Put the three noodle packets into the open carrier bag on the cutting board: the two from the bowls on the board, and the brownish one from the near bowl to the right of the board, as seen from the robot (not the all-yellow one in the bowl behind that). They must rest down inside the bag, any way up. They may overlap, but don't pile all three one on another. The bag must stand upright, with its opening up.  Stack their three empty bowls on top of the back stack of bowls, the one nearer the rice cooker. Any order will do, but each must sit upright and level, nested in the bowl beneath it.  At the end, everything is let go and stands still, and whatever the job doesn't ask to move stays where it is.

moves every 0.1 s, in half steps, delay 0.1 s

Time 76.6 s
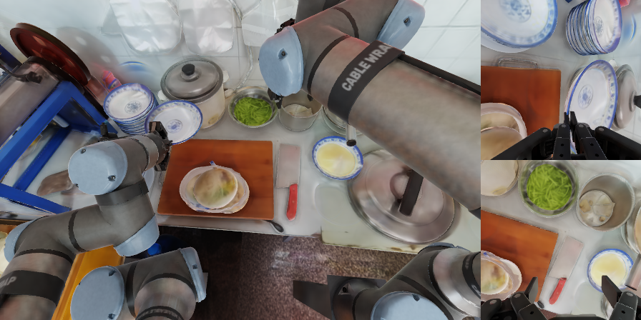C563 R533619352500600500597500526087 L445635334500578563499437578005

L421480585498480499495
L374472633500468500495
L327476671500460500495
L352484643500466500495
L328496652500464500495
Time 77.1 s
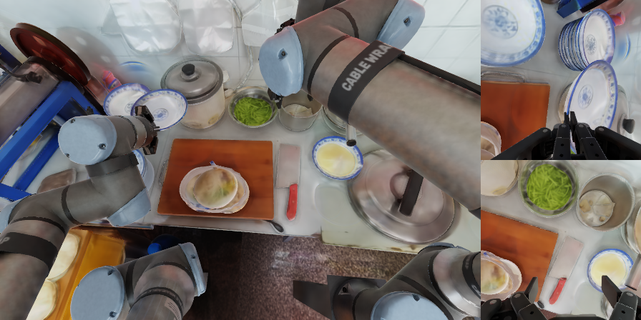C563 R533619352500600500597500526087 L429632351491578562489438577005

L317512647500462500495
L314522639500464500495
L340524615500468500495
L387520579500478500495
L429514547500486500495
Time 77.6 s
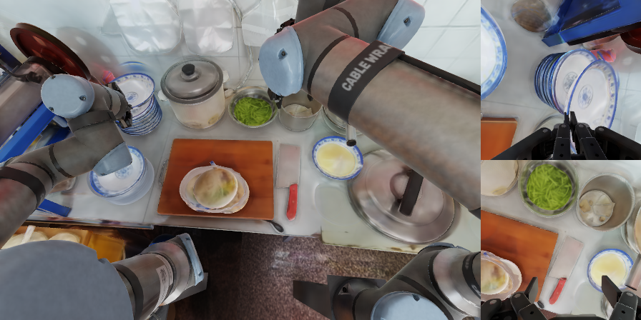C563 R533619352500600500597500526087 L404634370480578559475438574005

L463506525500494500495
L481502513
L492500508
L496498505
hold
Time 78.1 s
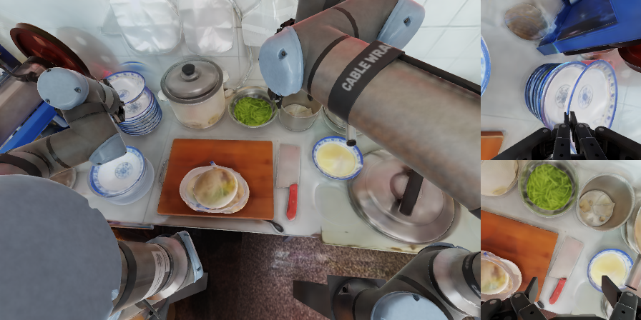C563 R533619352500600500597500526087 L399635373479578558473438574005

hold
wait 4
L503514499
L503524499
L503536499
L501546498
